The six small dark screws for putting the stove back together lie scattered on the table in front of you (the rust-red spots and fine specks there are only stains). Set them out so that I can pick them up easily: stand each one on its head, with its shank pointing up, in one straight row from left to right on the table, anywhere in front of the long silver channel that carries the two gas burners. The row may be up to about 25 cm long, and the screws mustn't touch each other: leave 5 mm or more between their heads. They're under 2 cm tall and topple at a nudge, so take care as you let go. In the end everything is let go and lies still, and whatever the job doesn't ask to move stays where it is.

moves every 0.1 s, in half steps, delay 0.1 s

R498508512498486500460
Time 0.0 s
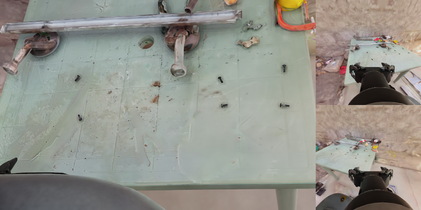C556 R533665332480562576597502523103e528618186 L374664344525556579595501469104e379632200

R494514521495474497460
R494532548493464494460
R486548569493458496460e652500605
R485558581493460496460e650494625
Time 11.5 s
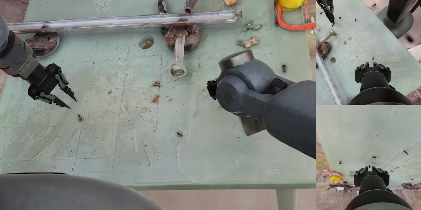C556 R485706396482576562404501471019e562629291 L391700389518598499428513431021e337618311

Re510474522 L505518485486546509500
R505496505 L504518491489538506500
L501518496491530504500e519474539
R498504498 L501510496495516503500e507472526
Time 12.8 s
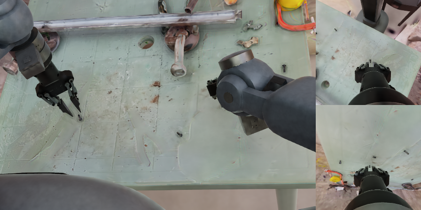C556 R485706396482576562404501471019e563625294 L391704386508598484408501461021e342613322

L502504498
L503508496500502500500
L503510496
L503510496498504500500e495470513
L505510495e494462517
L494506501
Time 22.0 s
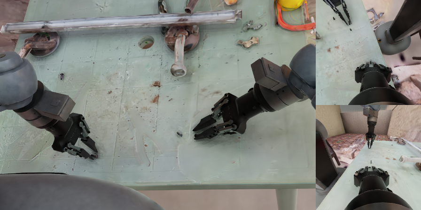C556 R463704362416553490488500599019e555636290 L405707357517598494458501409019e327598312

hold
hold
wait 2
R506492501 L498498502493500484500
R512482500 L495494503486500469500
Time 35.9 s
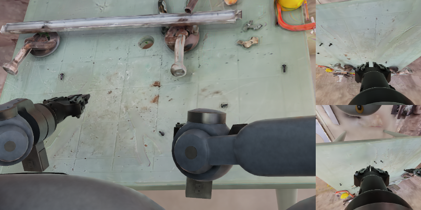C556 R467702364485578561402479503006e564615304 L399695395516570570402504518019e321604296

R497520487531460478500 L416508579493486505500
R502524488531464480500 L421514576491486504500e511514515
R504524491524470484500 L430522573491486504500e518524520
R506524493519476488500 L431530569491484504500
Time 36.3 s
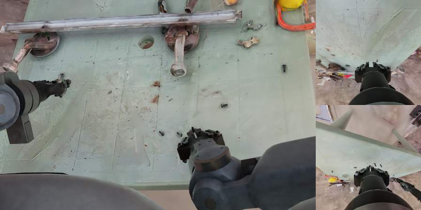C556 R466704364476564573404497472006e565615303 L384697409508575566400502509019e322605299

R504512499512488492500 L453536551491488502500
R503508496 L469532541493488503500
L486520520498494502500
L496504509
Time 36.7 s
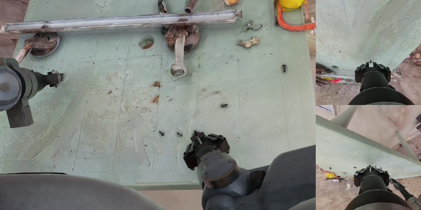C556 R467707364474560575407504464006e565615302 L376704418501579562400500501019e326609304

L497498504
hold
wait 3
L500502502500506500500
L501506504500514500500
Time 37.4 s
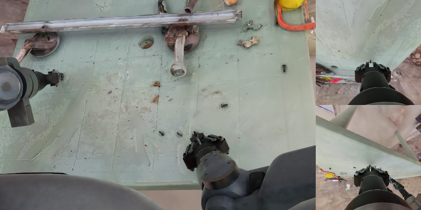C556 R467707363474560575407504464006e565615302 L376705419501578562400500502019e327609305

L495510503500516502500
L496512501498516502500
L496512501498516500500
L495510503500516500500
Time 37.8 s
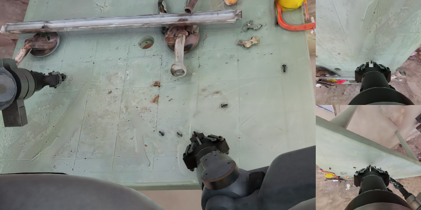C556 R467707363474560575407503464006e565615302 L376706420509578562401501514019e326608305

L494510499500510502500
L496508497
L498508498
L498510498
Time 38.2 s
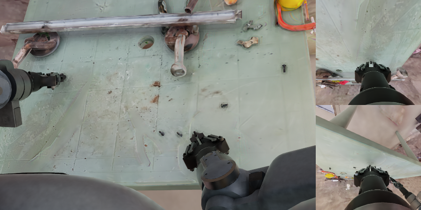C556 R467707363474560575407503464006e565615302 L376707420512578561402500519019e326607304

L499512496
L500500500
L500500500500500500500
hold
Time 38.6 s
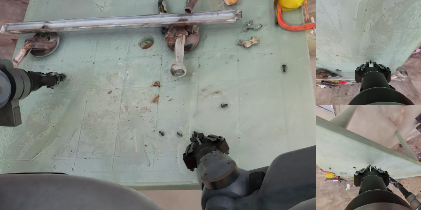C556 R467707363474560575407503464006e565615302 L375707421512578562402500519019e326607305

hold
hold
hold
R502502500 L501502494500500500495
R502504498 L500502490500500500495
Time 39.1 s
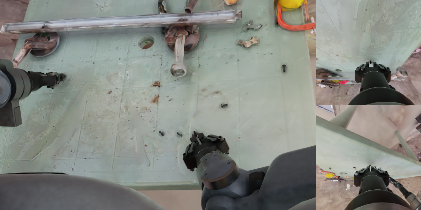C556 R467707363474560575407503464006e565615302 L375707421512578562402500519019e326607304

R502504498 L500502490500500500492
R503506496 L501502494500500500493
R503508496 L503502496500500500494
R503510495 L500502498500500500495
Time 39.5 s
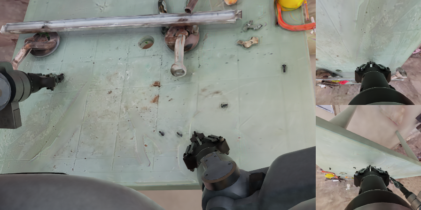C556 R467707363474560576407503465006e565616302 L375707420512578562402500519010e325607304

R501508494 L502502498500500500495
R501508494 L502502498500500500495
R501510494 L500500498500500500495
R500500500 L500500500500500500495
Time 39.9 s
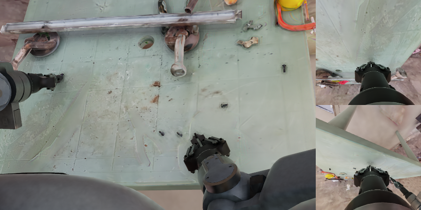C556 R467708363473559576407503465006e565616302 L375707420512577562402500519006e325607304

R500500500500500500500 L500500500500500500506
R500498498
hold
hold
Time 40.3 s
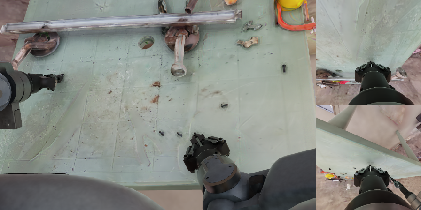C556 R467708363473559576406503465006e565616302 L375707420512577562402500519006e325607304

hold
R500502498500500500514 L505484497494490489500
R500500500500500500514 L507468493488482479500
R500500500500500500511 L521452486482474470500
L535446481479468463500
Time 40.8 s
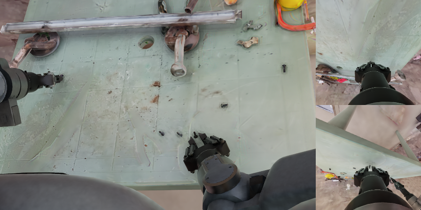C556 R467708363473559576407503465017e565616302 L377705417515581557401512509006e325606303

R503492495 L556450469476466460500
R504482491 L562460458474464460500
R521464496498510498500 L572468447472464459500
R538448504497522495500 L573472446469464461500
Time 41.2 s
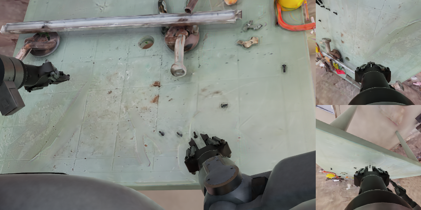C556 R470705361477560576405504468019e566614301 L389697407527586544413541473006e324606301

R554450525495526497500 L577478442467466461500e504522489
R565462542494526499500 L579482443467466461500e505526487
R580472557496526497500 L582490439465466460500
R576480559496524497500 L582494439465466462500
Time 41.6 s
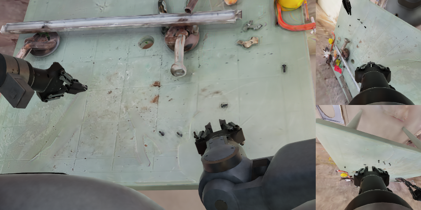C556 R481698366491564576401505484019e569611299 L403695395540586532434551445006e324609299

R579486563495524497500e513490484 L580498439465468462500
R582492566494526499500e511494486 L580502437463470460500
R583500564494526501500 L575508442463470460500
R580506566494524501500 L573514446461470459500e513546474
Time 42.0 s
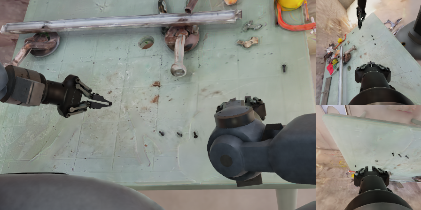C556 R496697377505568573400505501019e572609298 L420695381558579521466547419006e325614296

R583506572496526501500 L566522448461472459500e518552471
R584510570493526503500 L559528453459472459500
R574520566493526505500 L542534464463474462500
R569526569493526505500 L532538474466476464500
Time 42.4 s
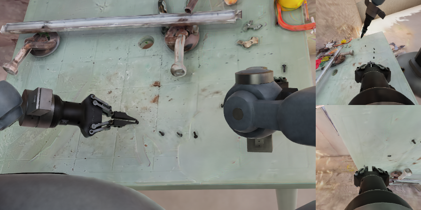C556 R513700390516573566402503521019e571608299 L436700368578561513498524403006e329624290

R549534551493522505500e481524512 L515538489473480472500
R535530538497518505500e482526509 L505536497478486477500
R514524513497510504500 L497520505488492487500
R509510506 L494510507
